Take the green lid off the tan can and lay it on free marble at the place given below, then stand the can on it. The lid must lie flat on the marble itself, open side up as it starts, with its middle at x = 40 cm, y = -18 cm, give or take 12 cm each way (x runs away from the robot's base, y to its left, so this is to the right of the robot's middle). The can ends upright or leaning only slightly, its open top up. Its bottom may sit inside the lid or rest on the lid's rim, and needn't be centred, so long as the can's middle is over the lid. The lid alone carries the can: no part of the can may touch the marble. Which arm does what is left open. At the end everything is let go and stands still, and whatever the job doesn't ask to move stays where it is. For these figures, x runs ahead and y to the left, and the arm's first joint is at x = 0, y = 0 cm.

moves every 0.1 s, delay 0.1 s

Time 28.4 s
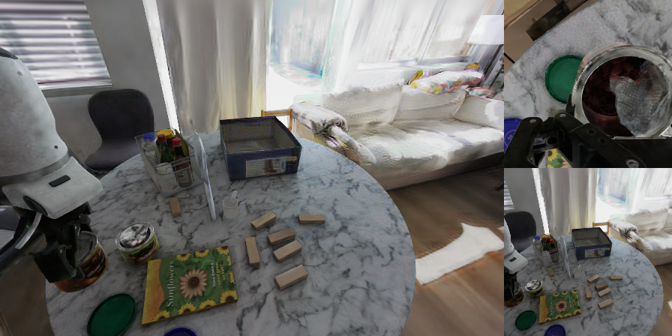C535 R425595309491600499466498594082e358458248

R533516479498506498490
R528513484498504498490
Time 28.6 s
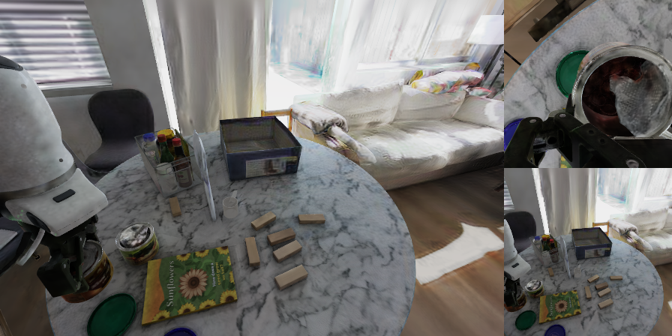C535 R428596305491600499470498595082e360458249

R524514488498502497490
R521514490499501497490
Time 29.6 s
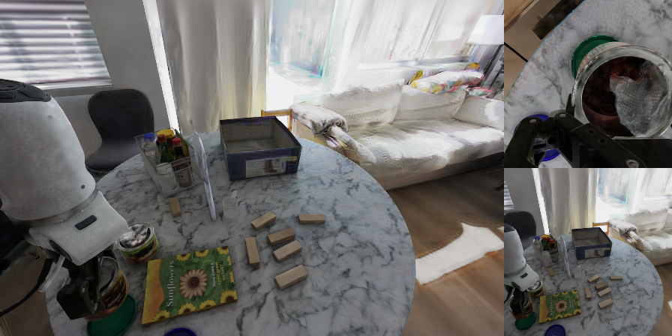C535 R435602301491600499473499596082e367457255

R510507495
R510506495
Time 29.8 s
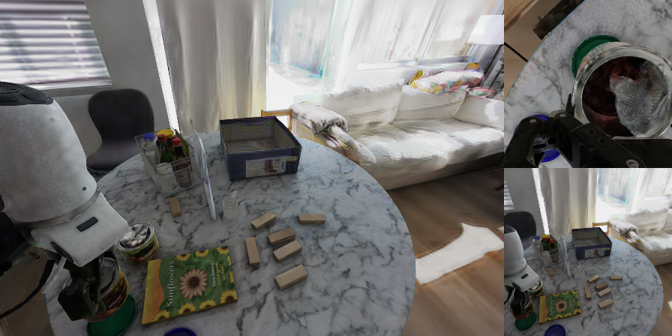C535 R435603301491600499473499596082e368457256

R510505496
R509505496
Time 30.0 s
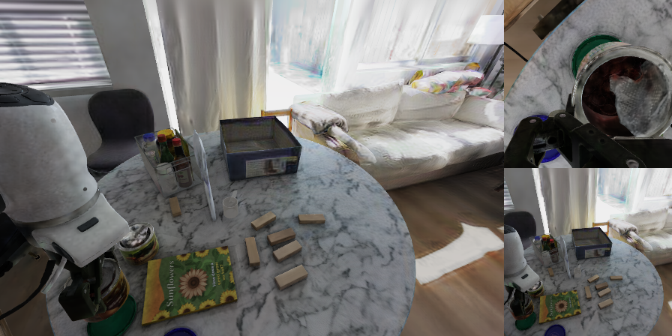C535 R436603301491600499473499596082e368457256

R508505495
R505504496
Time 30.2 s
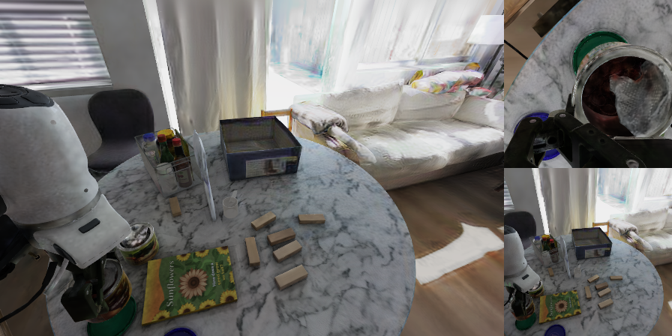C535 R437603301492600499474499596082e369457256

R503502498
hold
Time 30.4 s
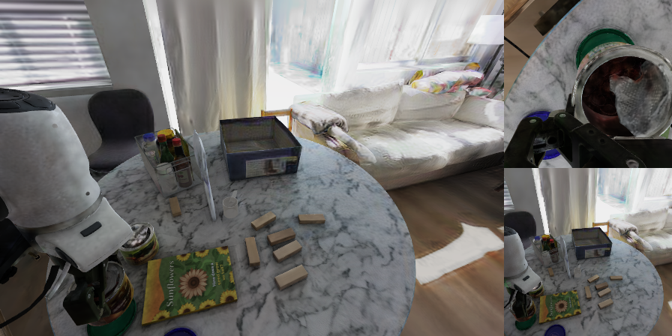C535 R437604300493600498473500596082e370458257

hold
hold
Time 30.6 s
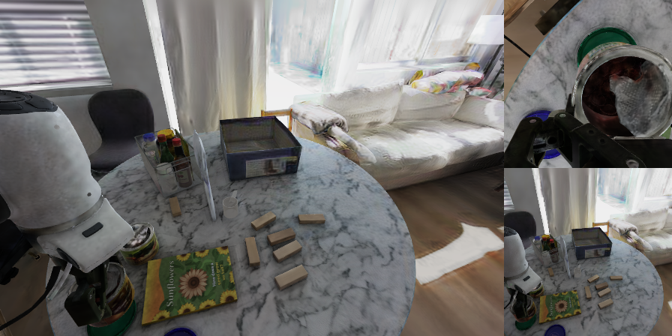C535 R438604300493600498473500596082e370458257

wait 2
R497504499
R494510499
R492518498
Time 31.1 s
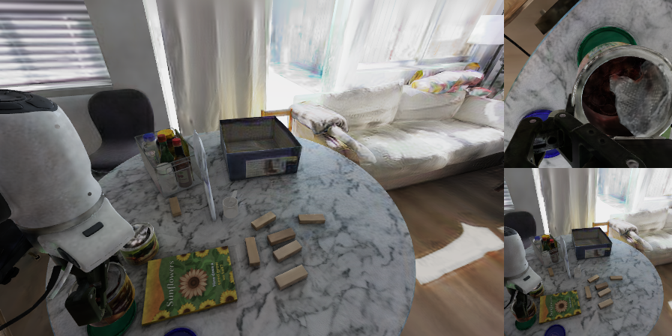C535 R438605300494600498473500596082e370458257

R490523498
R489525498
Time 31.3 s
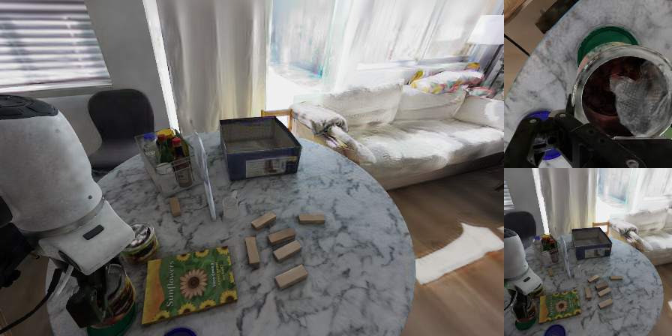C535 R438606300494600498473500596082e371458259

R489522499
R489519501
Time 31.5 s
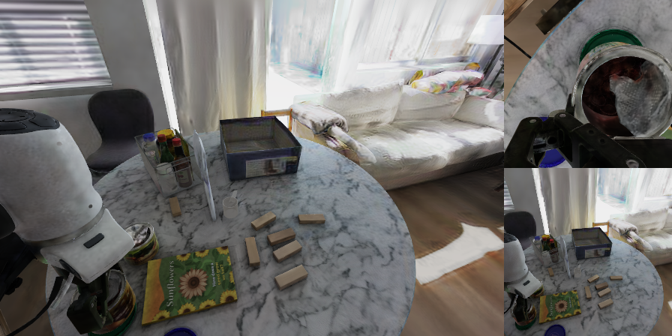C535 R437610299494600497473501596082e374458260

R490515502
R491513503
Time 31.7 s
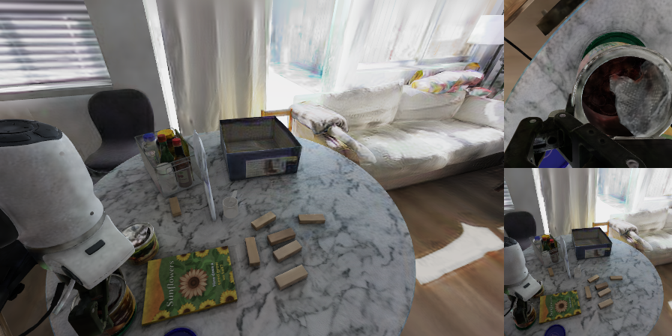C535 R437612298494600497473501596082e376459262

R492512503
R493511503
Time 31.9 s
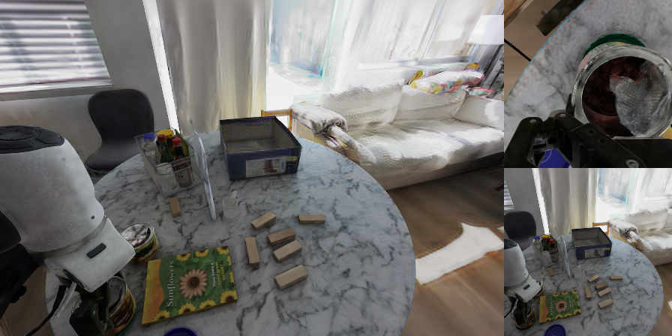C535 R436614298494600497473501596082e377459264

R493510503
R493509503
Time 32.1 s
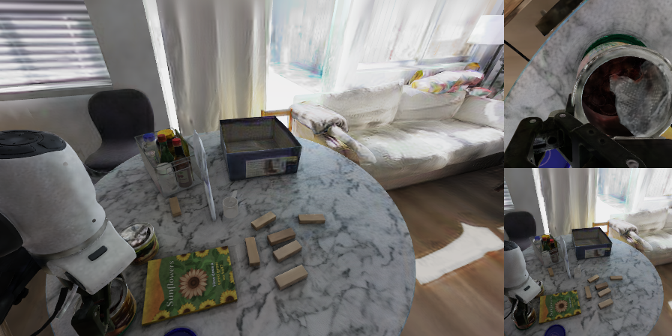C535 R436615298494600497473501596082e378459265

R493506503
R493504503
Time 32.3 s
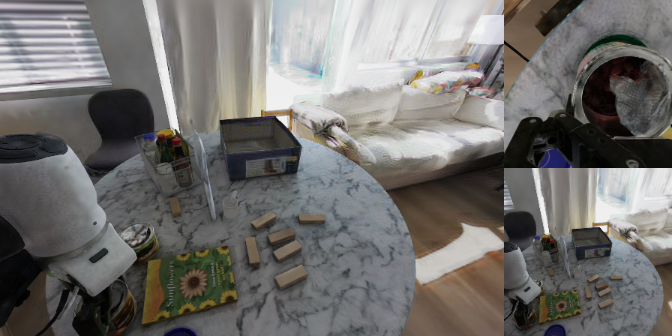C535 R436616298494600497473501596082e379459266

R494502503
R494502503
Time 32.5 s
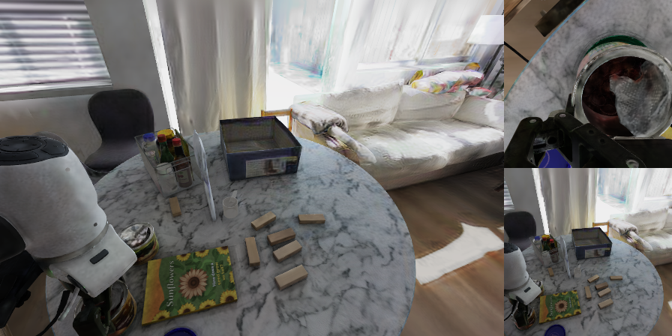C535 R436617298494600497473501596082e380460266

R494501503
R494501502
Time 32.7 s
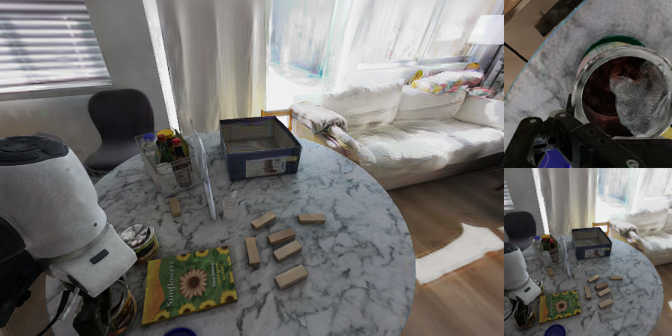C535 R436617299494600497473501596082e380460266

R496501501
R497501499
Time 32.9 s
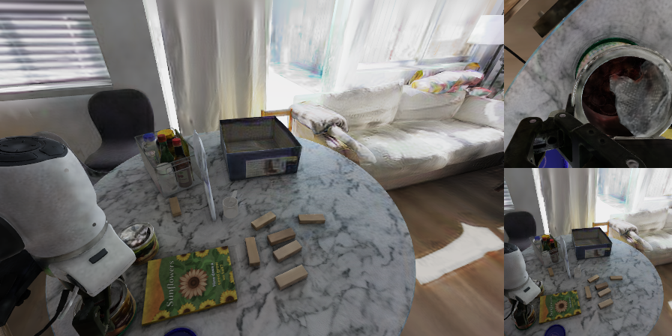C535 R435617299493600498473500596082e380460266

R499500499
hold
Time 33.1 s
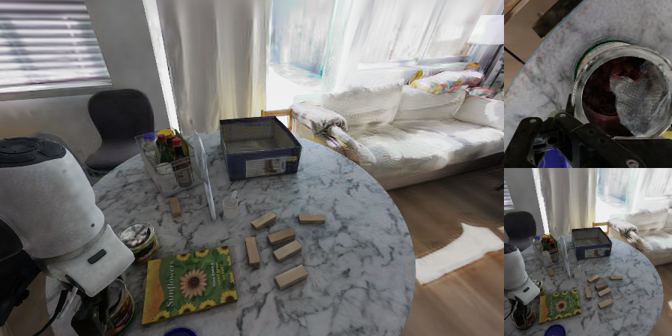C535 R434617299493600498473500596082e380460266

hold
hold
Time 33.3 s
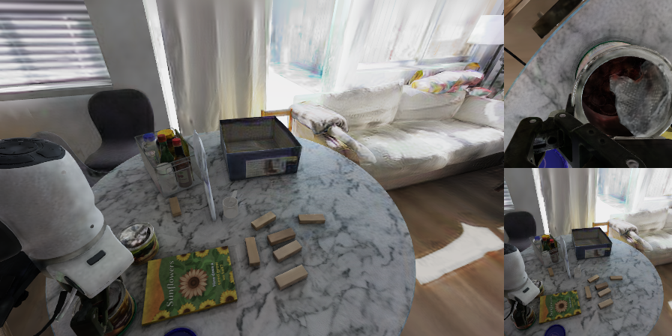C535 R434617299493600498473500596082e380460266

hold
R501499500500500500514
R501499501500500500506
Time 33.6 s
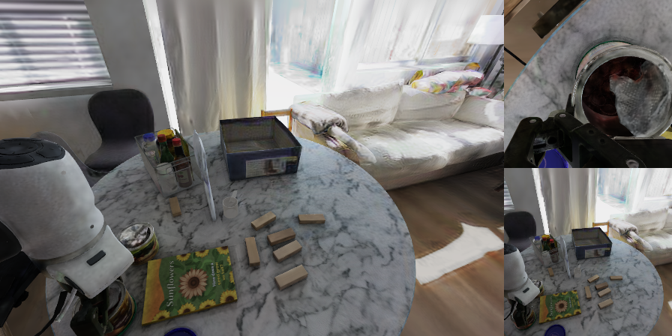C535 R434617299493600498473500596082e380460266

R501499501500500500506
hold
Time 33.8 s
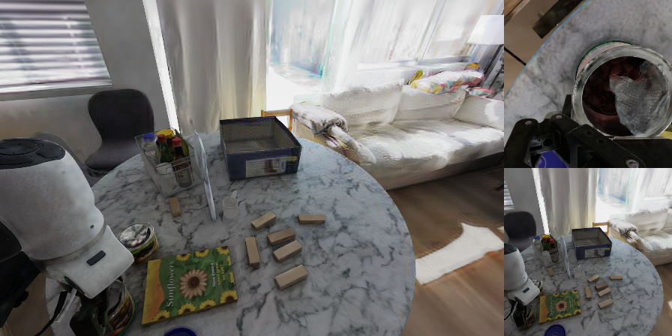C535 R434617299493600498473500596087e380460266

R505495502
R509491503
R513485503
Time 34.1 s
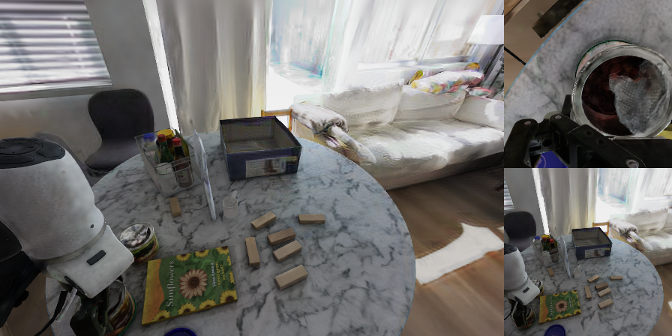C535 R435617299494600498473500596088e379460266

R513480503
R512468501
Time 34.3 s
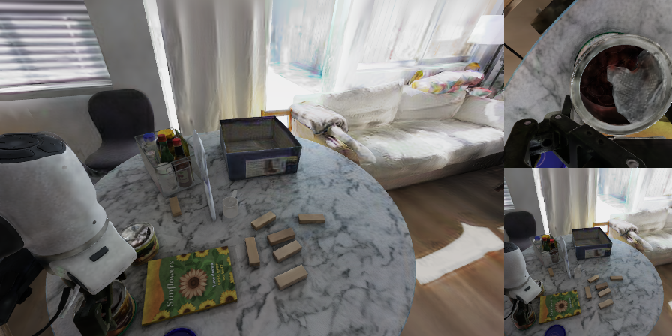C535 R437615300495600499474499596088e379459265

R510457500
R509452498
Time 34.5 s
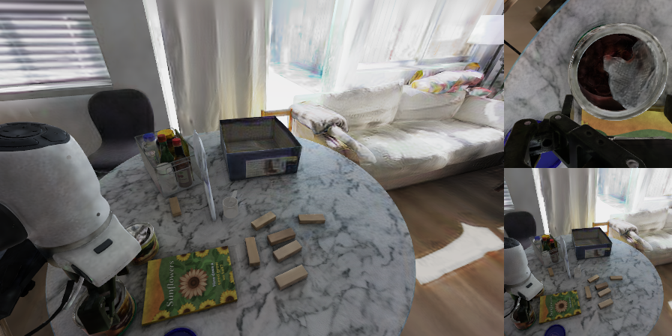C535 R438612301494600500473499596088e377459263

R507450496
R505462494498502500500
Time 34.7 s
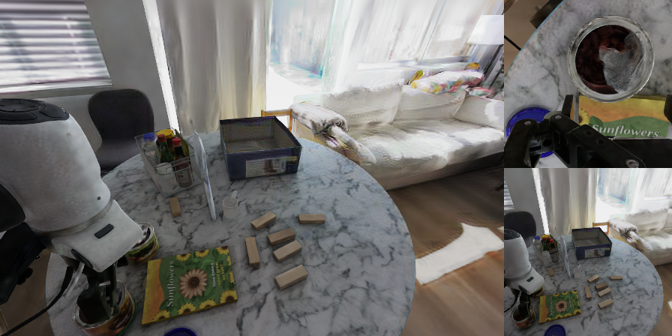C535 R440605303494600500472498596088e372458259

R503475493497502500500
R501488492496502501500
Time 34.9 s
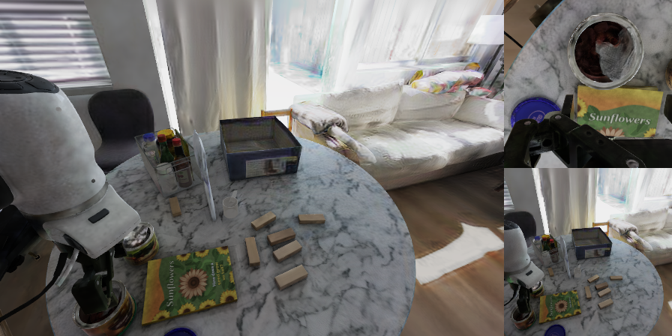C535 R440599303494600501472497596088e368457255

R501495491496502501500
R501498491496502501500
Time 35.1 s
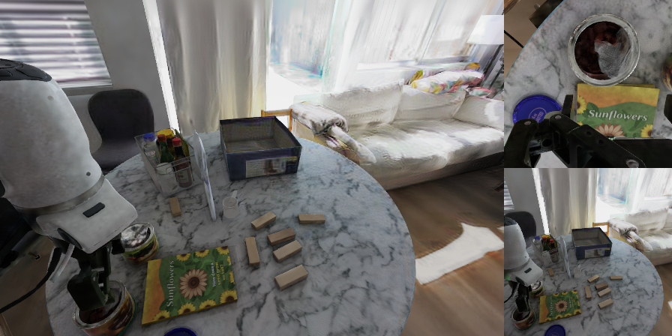C535 R440597303494600501472497596088e366457254

R502499492496502501500
R502499492496502501500
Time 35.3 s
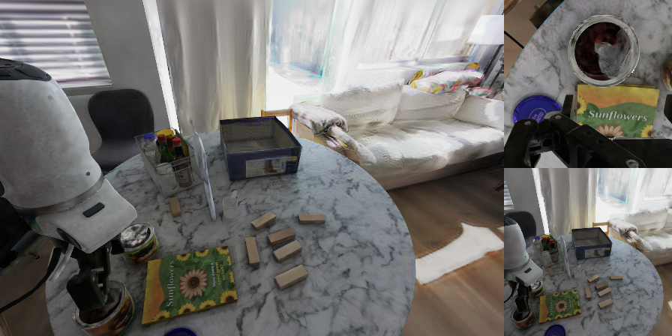C535 R440597303494600501472497596088e366457254

R502498494497502500500
R502499497
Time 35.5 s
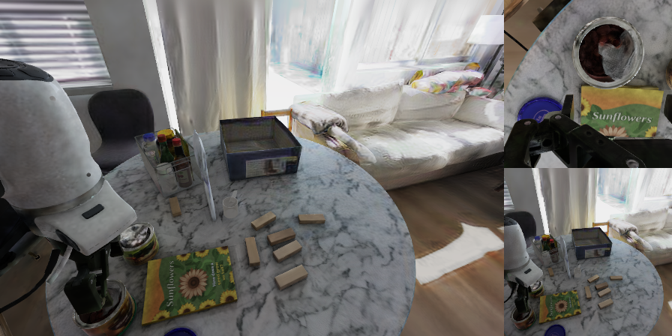C535 R440597301493600500473499596088e366457254

hold
hold
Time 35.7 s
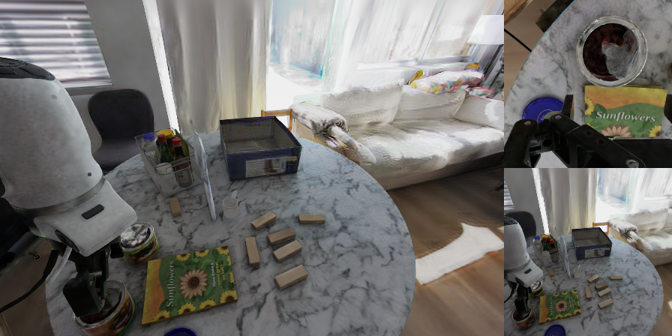C535 R441597301493600499474500597088e366457254

hold
hold
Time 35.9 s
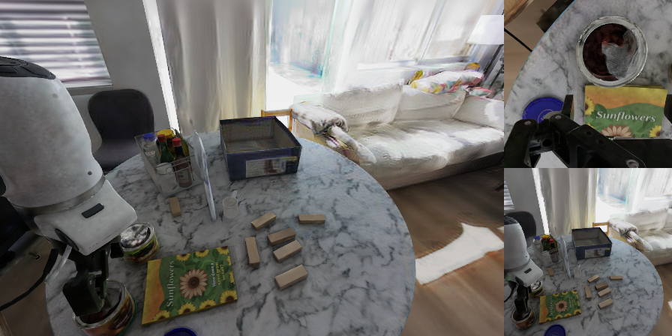C535 R441597301493600498474500597088e366457254

hold
hold
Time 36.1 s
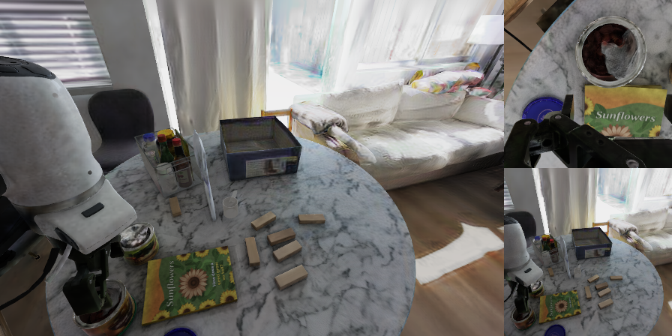C535 R441597301493600498474500597088e366457254

hold
hold
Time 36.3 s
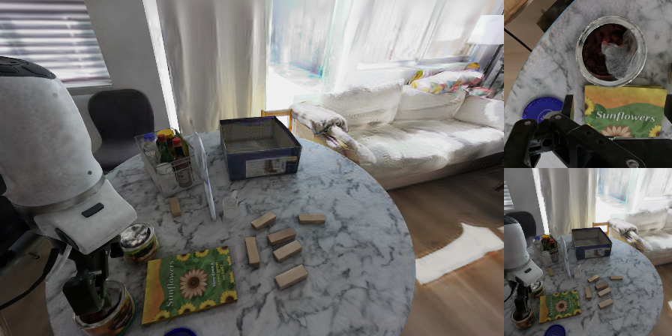C535 R441597301493600498474500597088e366457254

hold
hold
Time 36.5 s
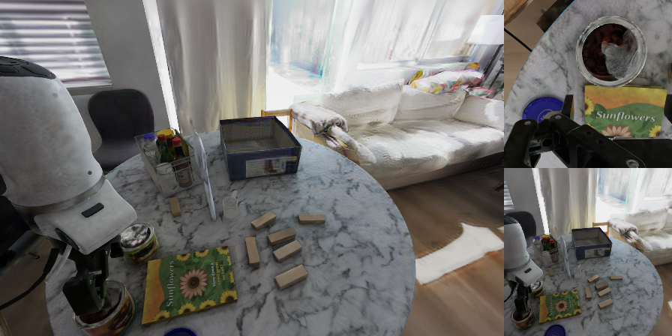C535 R441597301493600498474500597088e366457254

hold
hold
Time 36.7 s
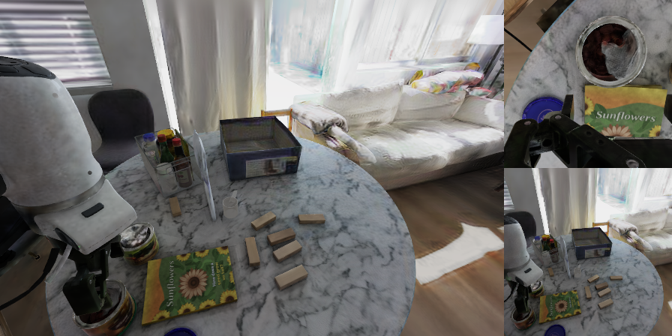C535 R441597301493600498474500597088e366457254

hold
hold
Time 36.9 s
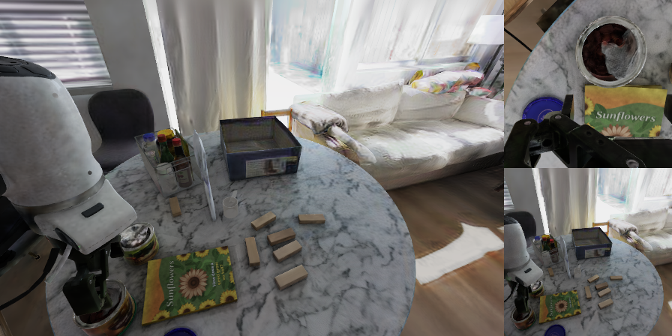C535 R441597301493600498474500597088e366457254

hold
hold
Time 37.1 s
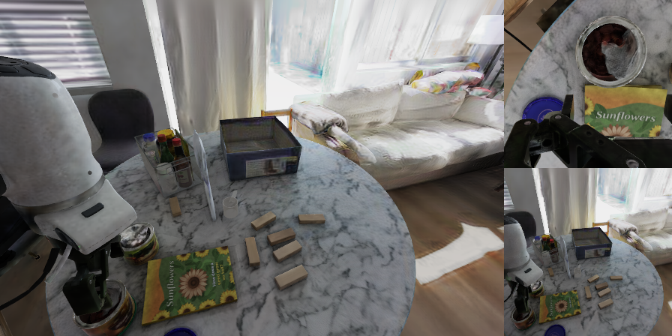C535 R441597301493600498474500597088e366457254

done
